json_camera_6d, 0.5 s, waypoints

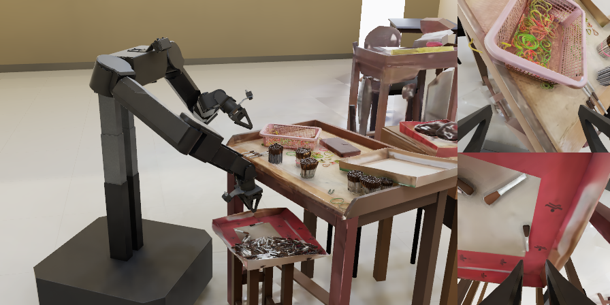R 85 205 1931, 18 88 43, -50 -30 81, 25. L 85 -109 2138, 72 69 -6, -5 -3 -100, 99. Camera 695, 0 -94 -34
{"right": {"position": [0.085, 0.205, 1.931], "rotation": [-0.849, 0.360, -0.386, -0.497, -0.300, 0.814], "gripper": 0.025}, "left": {"position": [0.085, -0.109, 2.138], "rotation": [0.695, -0.719, -0.015, -0.055, -0.032, -0.998], "gripper": 0.099}}

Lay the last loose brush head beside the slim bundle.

{"right": {"position": [0.109, 0.253, 1.948], "rotation": [-0.850, 0.359, -0.385, -0.495, -0.295, 0.817], "gripper": 0.025}, "left": {"position": [0.085, -0.109, 2.138], "rotation": [0.695, -0.719, -0.015, -0.055, -0.032, -0.998], "gripper": 0.099}}
